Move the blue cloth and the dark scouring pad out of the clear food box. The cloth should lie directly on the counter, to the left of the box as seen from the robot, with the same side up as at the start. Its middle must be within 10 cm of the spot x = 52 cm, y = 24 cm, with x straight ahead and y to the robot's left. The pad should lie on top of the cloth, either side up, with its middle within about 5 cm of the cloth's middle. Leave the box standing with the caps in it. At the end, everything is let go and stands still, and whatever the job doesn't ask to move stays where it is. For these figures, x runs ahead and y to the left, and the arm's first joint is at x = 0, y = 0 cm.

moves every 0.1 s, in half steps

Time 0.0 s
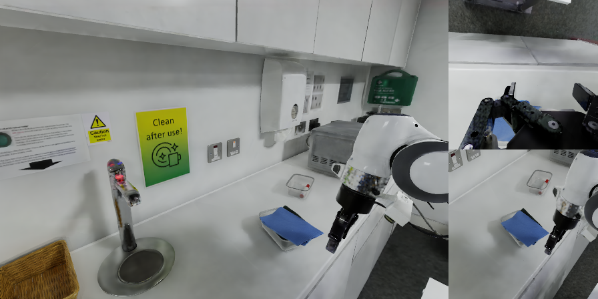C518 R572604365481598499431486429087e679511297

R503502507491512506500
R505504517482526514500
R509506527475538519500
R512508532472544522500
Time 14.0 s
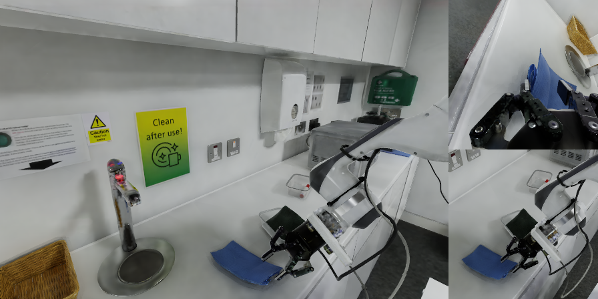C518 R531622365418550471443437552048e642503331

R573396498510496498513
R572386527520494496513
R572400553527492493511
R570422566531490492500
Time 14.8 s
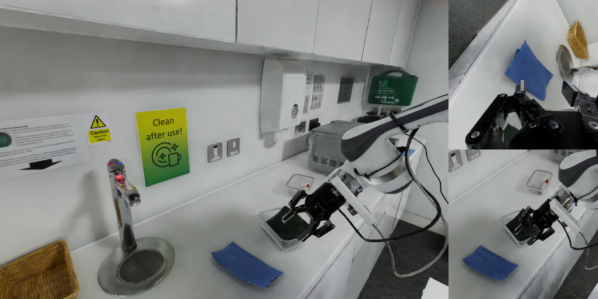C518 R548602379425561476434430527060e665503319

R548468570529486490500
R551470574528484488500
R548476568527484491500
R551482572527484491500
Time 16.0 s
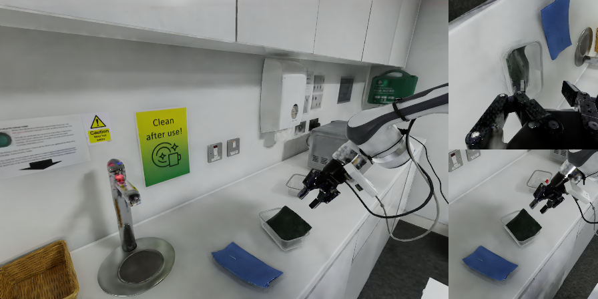C518 R568599410436576492426435484060e664503320

R533514557518488490500
R533512555517490491500
R528512550515490491500
R520510539511494492500
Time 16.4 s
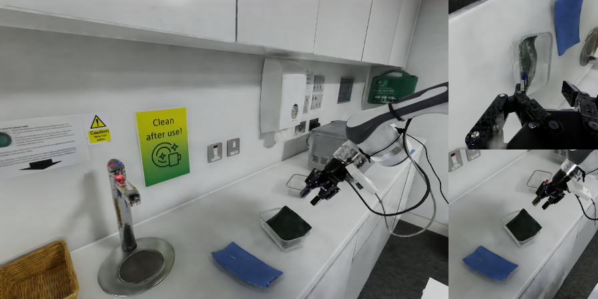C518 R571600415437578494425438476060e662503322

R517508533511494492500
R516508531509494492500
R519508533511496492500
R519508535511496492500
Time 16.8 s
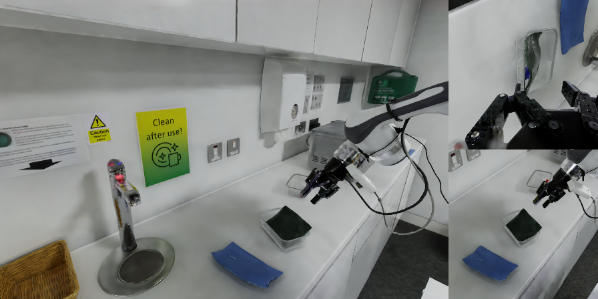C518 R573601418438578495425439473060e661503323

R519508535511496492500
R519508533509496492500
R516508529507496493500
R513506524507498495500
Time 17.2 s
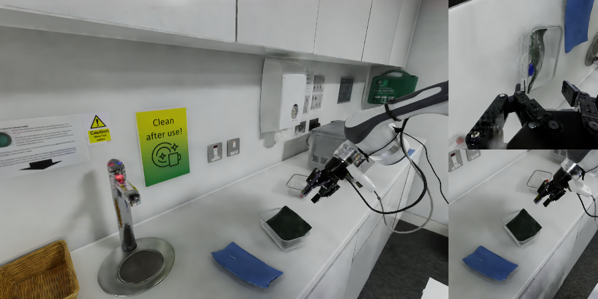C518 R574601420439579496425441471060e661503324

R510506520505498495500
R510504518505498495500
R509504517505500495500
R507504517503500495500
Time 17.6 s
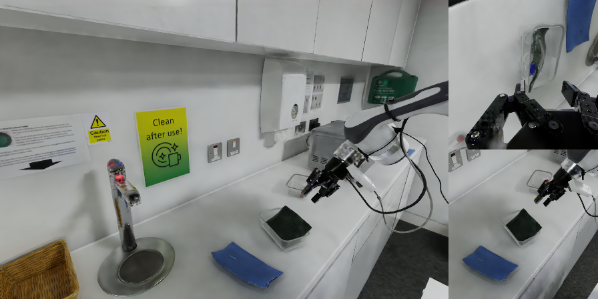C518 R575602421439579497425441470060e660502324

R507504515
R504502509
R501502506
hold
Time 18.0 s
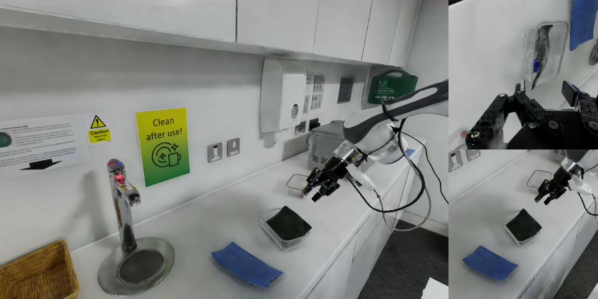C518 R576602423441580498424443469060e659502325

hold
R497500496
R499498496
hold
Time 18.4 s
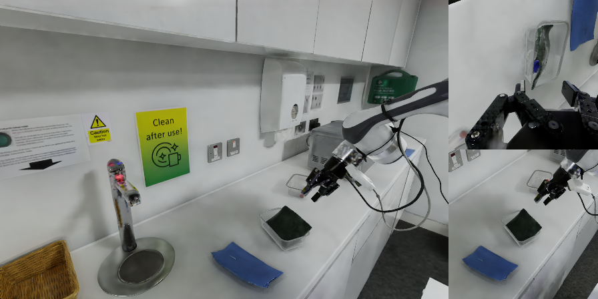C518 R575602423441581498424443469060e659502325

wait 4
R482514491
R464528485500502500500
R447544480500504500500
R437556478500508500500
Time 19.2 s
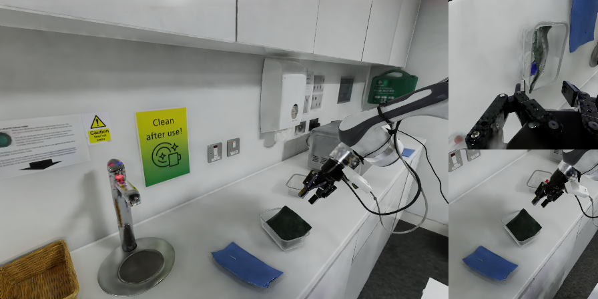C518 R571605421441581498424443469060e657502326

R441560479500506500500
R450556483
R461550489
R468546492
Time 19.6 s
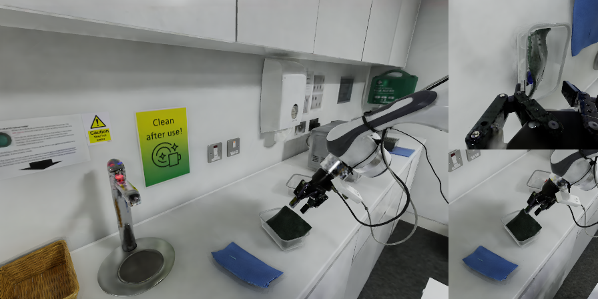C518 R564612418442581497423443471060e652502330

R479534496502504502488
R485522499502502502488
R494512501502502502476
R496504503502502502485
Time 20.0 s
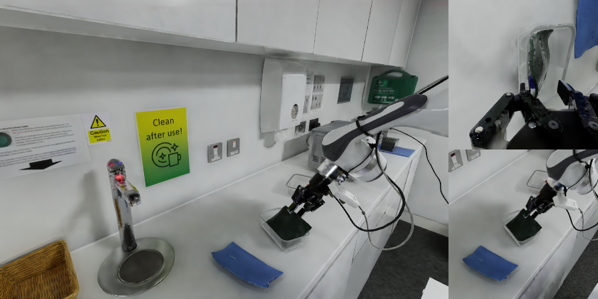C518 R562615417442581497423444471044e650502331

R499498504503502504473
R501496506503502504481
R505492505502502502473
R507488505502502502482
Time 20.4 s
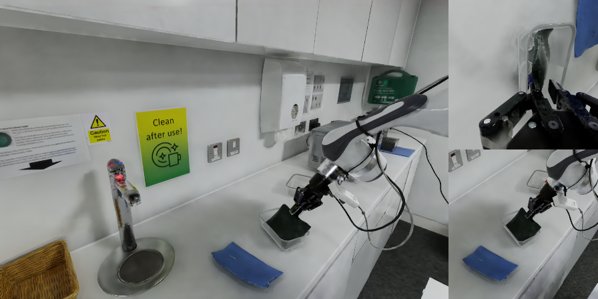C518 R562615417442581498423444471017e650502331

R507480505502502502479
R507472503502502502487
R507462503502502502491
R508456500500502502492
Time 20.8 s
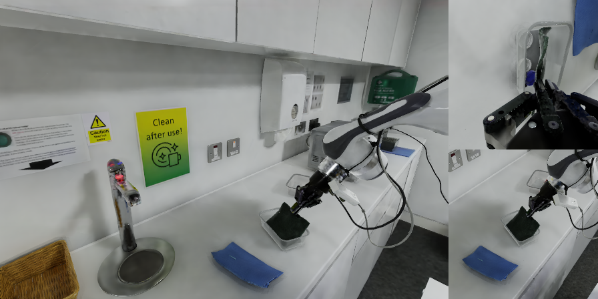C518 R562612418441581499423444470008e651502330

R508464498498502500492
R507474497
R507484493
R506490491
